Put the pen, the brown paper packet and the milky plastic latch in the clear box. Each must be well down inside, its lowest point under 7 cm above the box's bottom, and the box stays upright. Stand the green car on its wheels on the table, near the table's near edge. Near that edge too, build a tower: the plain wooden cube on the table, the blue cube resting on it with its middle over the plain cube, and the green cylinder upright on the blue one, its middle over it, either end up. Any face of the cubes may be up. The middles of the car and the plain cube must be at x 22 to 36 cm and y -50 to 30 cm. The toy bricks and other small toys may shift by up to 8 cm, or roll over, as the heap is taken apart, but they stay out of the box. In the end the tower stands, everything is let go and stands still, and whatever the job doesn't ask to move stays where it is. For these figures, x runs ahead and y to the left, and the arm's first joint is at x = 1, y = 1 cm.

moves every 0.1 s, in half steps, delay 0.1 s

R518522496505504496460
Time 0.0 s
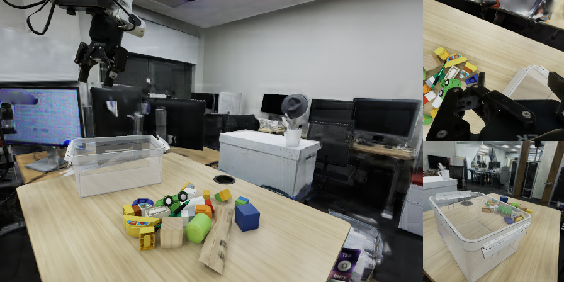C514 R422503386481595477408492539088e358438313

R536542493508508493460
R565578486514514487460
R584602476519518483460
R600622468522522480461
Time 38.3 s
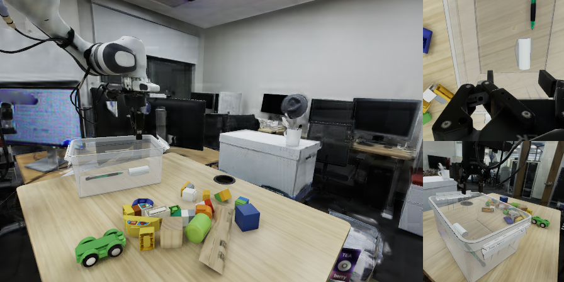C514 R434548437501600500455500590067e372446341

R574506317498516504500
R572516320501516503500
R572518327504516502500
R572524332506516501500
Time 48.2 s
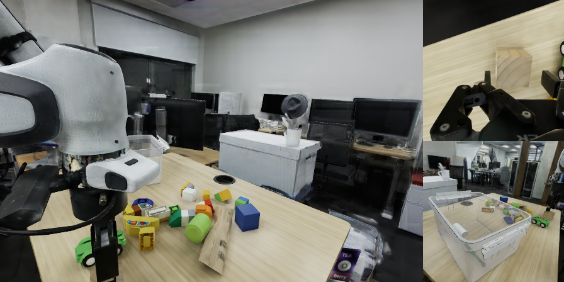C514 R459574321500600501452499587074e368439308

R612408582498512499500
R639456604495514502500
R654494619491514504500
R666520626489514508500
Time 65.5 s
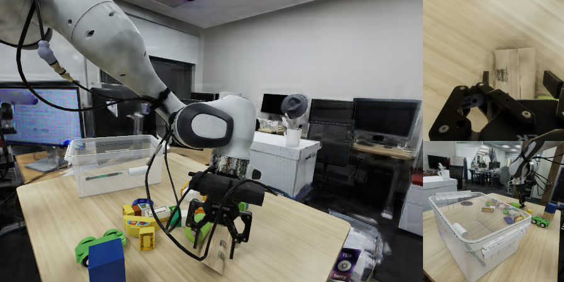C514 R504591344487596475403493522078e410468343

R505516503
R504512500
R503508499
hold
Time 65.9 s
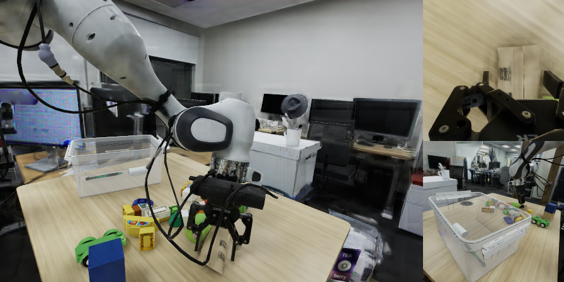C514 R505593345488596476402493521078e411469343

hold
hold
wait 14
R497498501500500500460
R497498501500500500460
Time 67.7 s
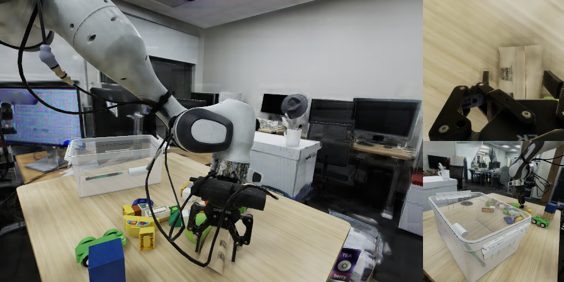C514 R505593345488596476402493521069e411469343

R497500501500500500460
R497500501500500500460
R496502500499500502460
R496504500499500502460
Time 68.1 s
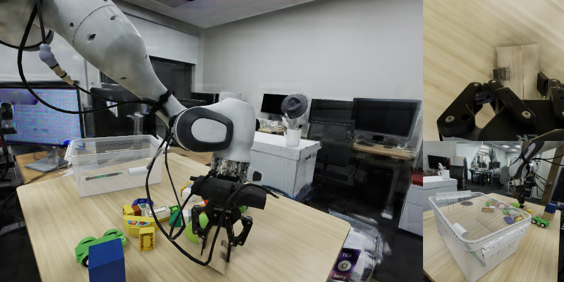C514 R506592345489596476402494521053e411469343

R496504498499500502460
R496504498499500502460
R496474498
R496444498
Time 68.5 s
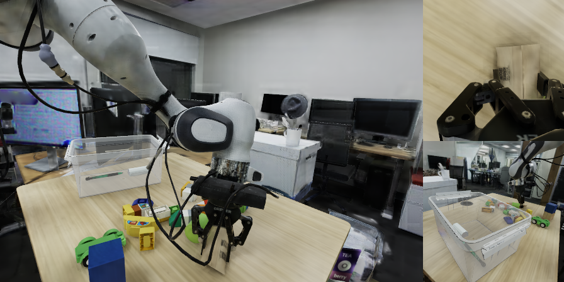C514 R505592345488596476402493521053e410468342

R493392501500508500490
R491346504498516499490
R476316514497526496490
R460306523496532495490
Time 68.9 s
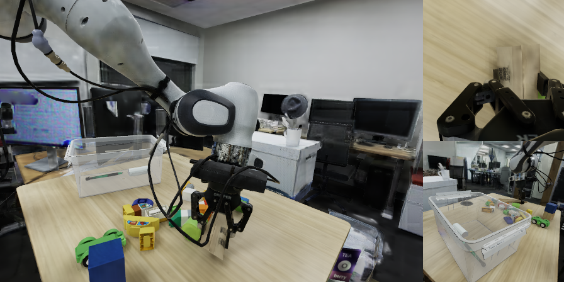C514 R504577347486597478404491526053e406463340

R431324542494536494490
R407348556491538495490
R382388572491538495490
R364420580491538495490
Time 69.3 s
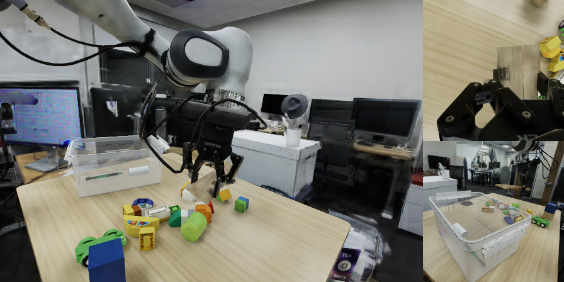C514 R493553356483597481410492542053e395453336

R352454583491536495490
R346474584491534495490
R343488585492532493490
R343494585494530494490
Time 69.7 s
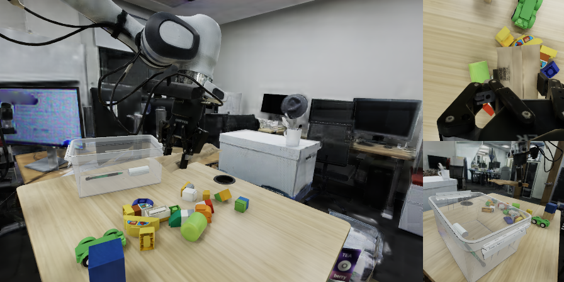C514 R472547373480596482418494557053e383446334

R346496584495530493490
R351496584495530493490
R353496588496532491490
R356498592499532490490
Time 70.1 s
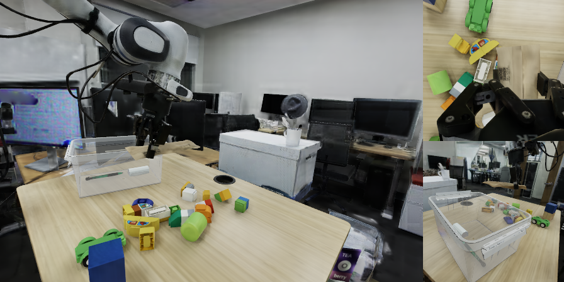C514 R446547390478596481427497568053e374442330

R356498596500534491490
R357500597502534492490
R359500598502534492490
R361500599502534492490
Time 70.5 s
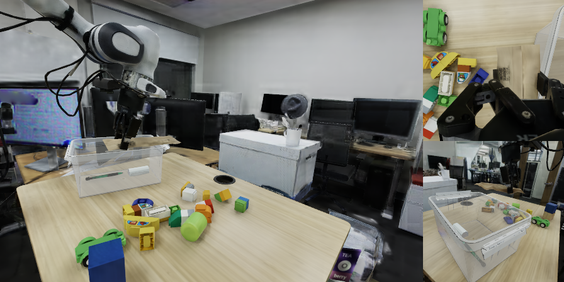C514 R426547403477596483436498576052e369441329

R364510598501534494490
R365520599501534494490
R390566583501530494490
R413608566500526496490
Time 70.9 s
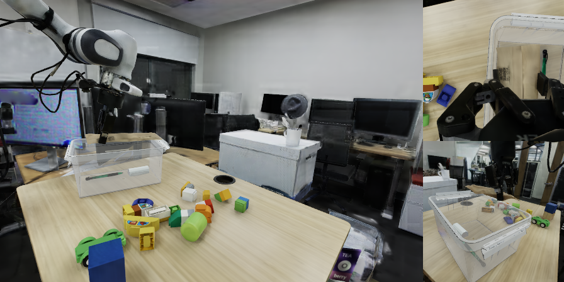C514 R403548419477596486446499584052e365441331

R454650541500518496490
R486674522499514497490
R506668510499510497490
R512652507498508499490
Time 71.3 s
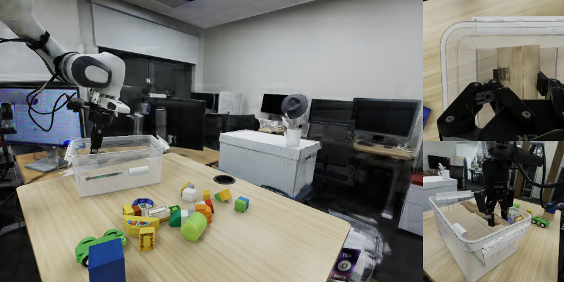C514 R396572422477596487452500588052e367444339

R511618509
R509592512
R509570512
R509558512
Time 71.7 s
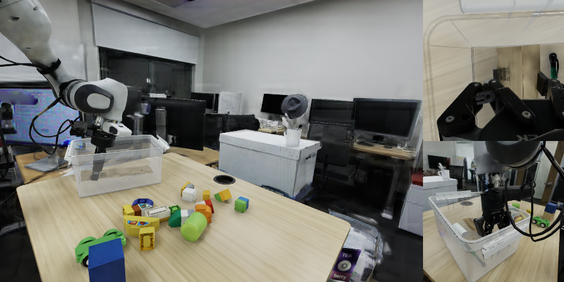C514 R397586422476596486453501588052e370448347

R508538511
R509524509
R509514509
R509508509
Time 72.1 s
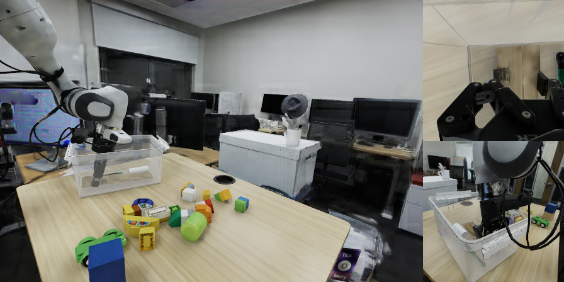C514 R396589422476596486453501588052e371449350

R509506509
R509506509
R508506507
R506506506
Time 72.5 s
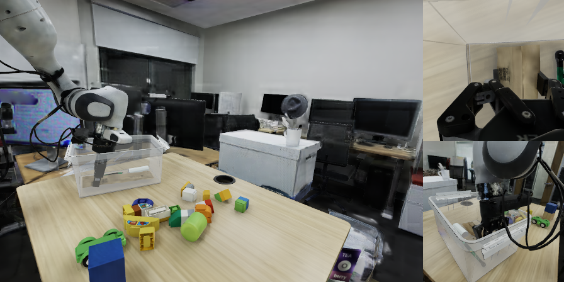C514 R397590423477596487453500588052e371449350

R505506503
R504504502
R504500502
hold
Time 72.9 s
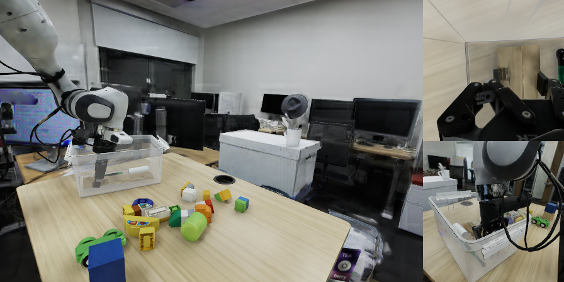C514 R397591423477597488453500588052e371450350

R503498504
hold
hold
hold
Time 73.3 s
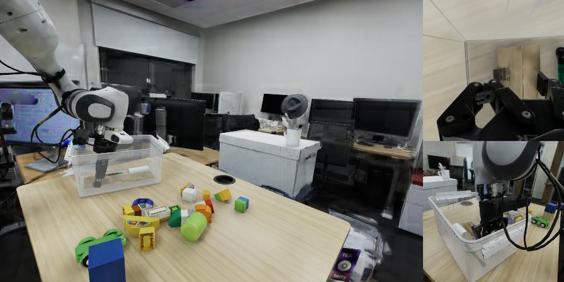C514 R398590424477597488453500588052e371450351

hold
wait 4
R499498497500500500522
R499498497500500500522
R499468497500500500522
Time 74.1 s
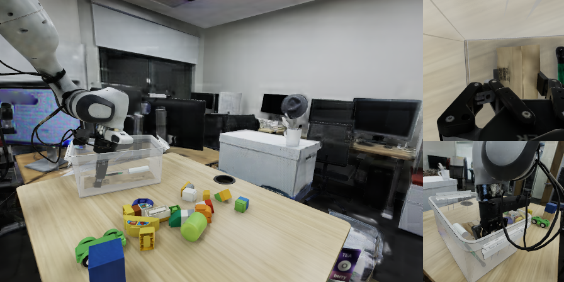C514 R398591424477597488453500588059e371450350

R499440497500500500515
R501388494500500500506
R504344489
R517314477503498495500
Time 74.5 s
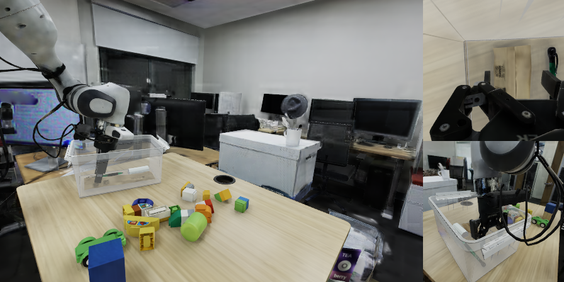C514 R398578426475596488452499588074e369447344

R528300465503498490500
R550310443505494487500
R566326427506492485500
R594368404511488481500
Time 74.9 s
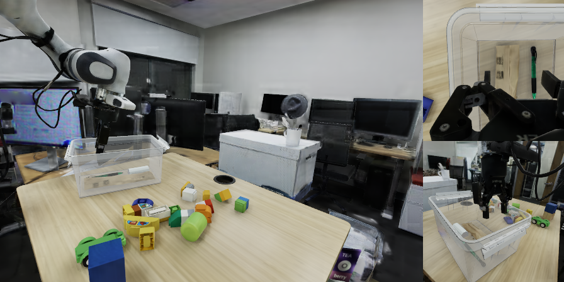C514 R403554422479597491450497586074e365441332

R616406388516484479500
R630452375517480477500
R633486366518476476500
R634512368521474475500
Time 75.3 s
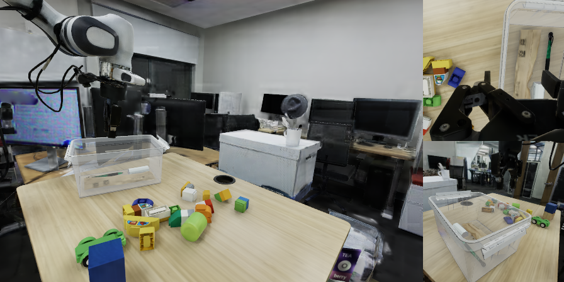C514 R424541408488599497442496582074e362438319

R631526374523474474500
R628536376523472474500
R627540378524472472500
R625546382523472471500
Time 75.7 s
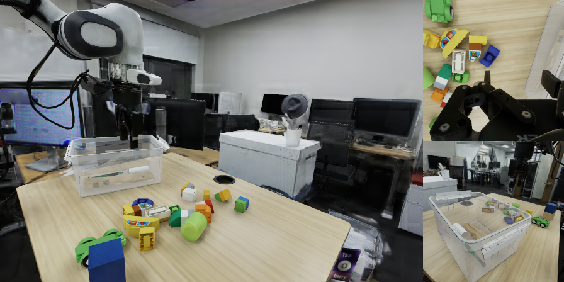C514 R446545390499600508432493573074e362438311

R623552385523472471500
R619558392524472472500
R621566397523472474500
R621574405523474474500
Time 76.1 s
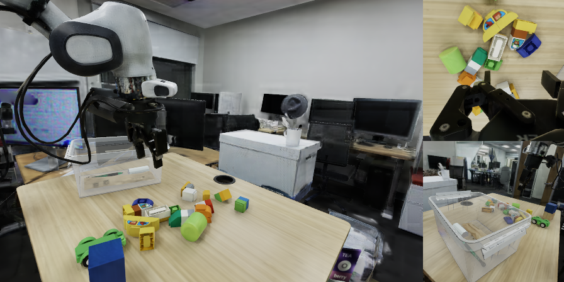C514 R465552372509597521422494563074e365438310

R620580411519476474500
R587562441509482480500
R579558452503484481500
R579550461503484481500
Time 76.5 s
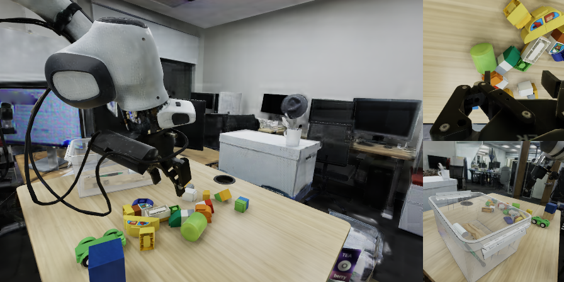C514 R479562360515594532416494554074e373440316

R579546464505486482500
R577546456504488484500
R556534465500492488500
R535522478498494495500
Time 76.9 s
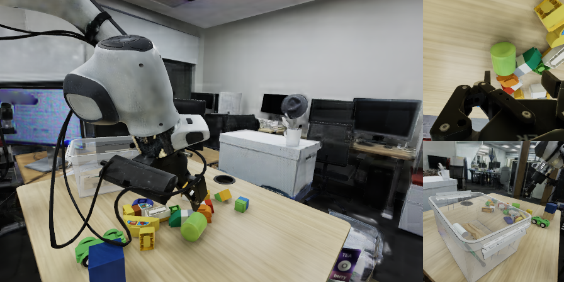C514 R488568355520591538413499549074e379442324

R518508492
R509500500
R506498501
hold
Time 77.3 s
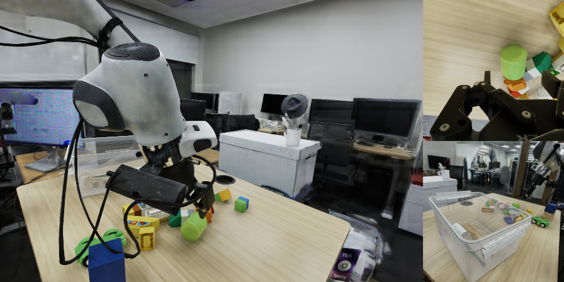C514 R490569354520591537412500548074e382444327

hold
hold
hold
R504506497504496509506
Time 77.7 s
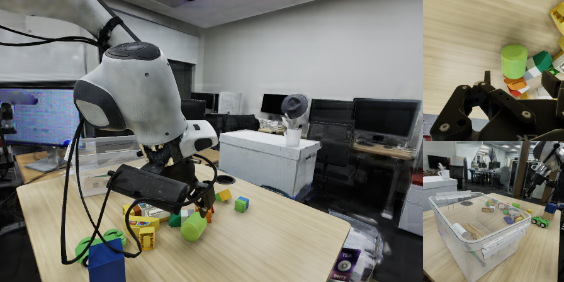C514 R490569354520591537412500548074e382444327

R505510498509492521506
R511516497514490528505
R519522495514488533500
R520530497511488529500
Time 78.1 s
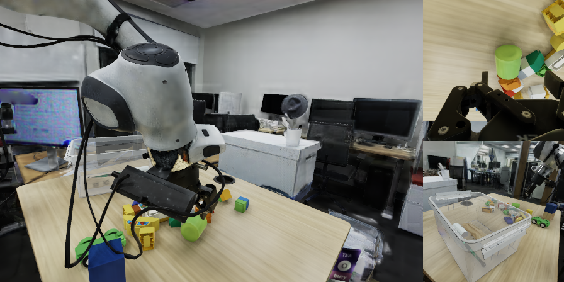C514 R490570354507589545411485543081e386446329

R520538504509490525500
R515546515503494515500
R510550524500496509500
R503550527
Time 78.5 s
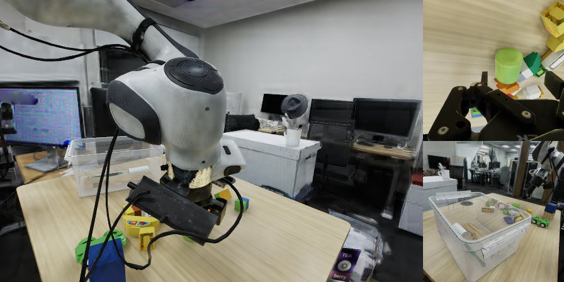C514 R492575354496587549411475538081e394451334

R501546528
R501542523
R503540520
R504540518
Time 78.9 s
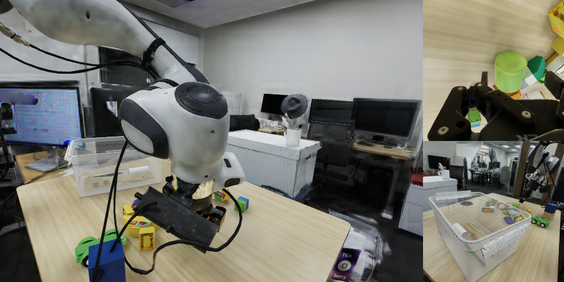C514 R491582359494587549411473537081e398455338

R505542519
R506540517
R506536515
R507526508
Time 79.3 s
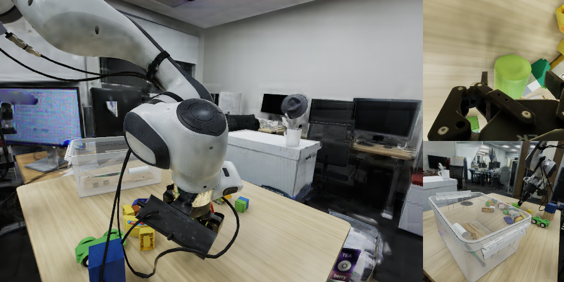C514 R490586362493587549411472536081e400457340

R508516502
R508506498
R508502498
R508500498
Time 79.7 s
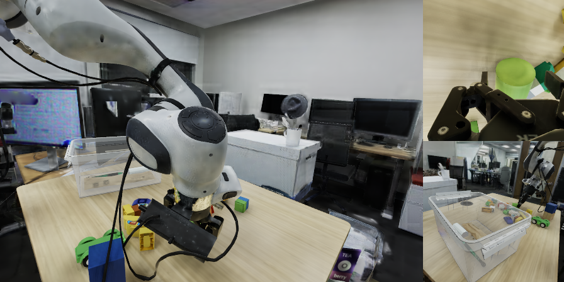C514 R491588362494587549411473537081e401459341

R504500500
R500500500
hold
hold
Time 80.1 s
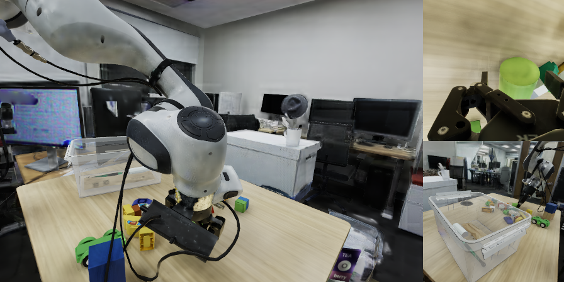C514 R492589362495588548411475537081e401459341

R496498500
R496498500
R496498500
R496498500
R496498500
R496498500
R496498500
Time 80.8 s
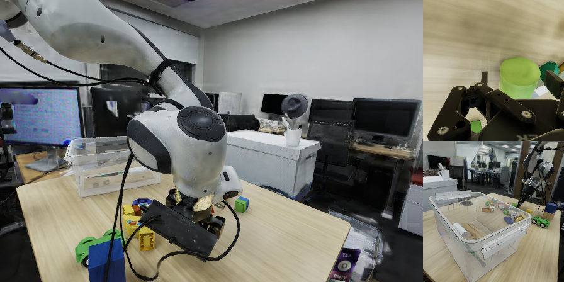C514 R492589362495588548411475538081e401459341

R496498500
R496496500
R496496500
R496496500
R498498499
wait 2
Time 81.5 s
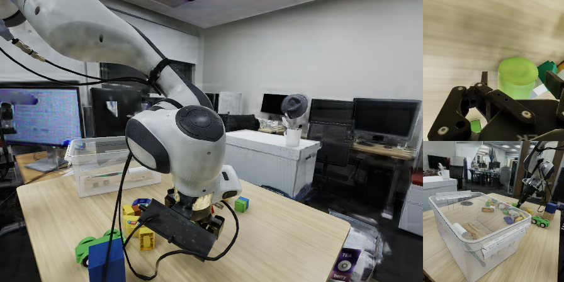C514 R491588362495587548411474538081e400458340

hold
hold
R501500498500500500460
R500500500500500500460
R500500500500500500460
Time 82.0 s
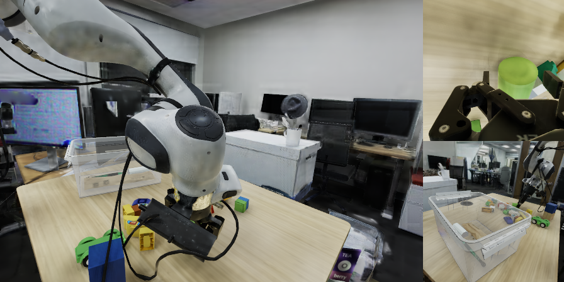C514 R491588362495587548411474538068e400458340

R500500500500500500460
R500500500500500500460
R500500500500500500460
R500498500500500500460
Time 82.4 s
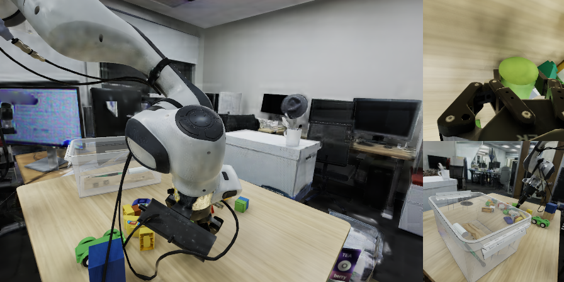C514 R491588362495587548411474538051e400458340

R500498500500500500460
R500470500
R500442500
R497412496478496506490
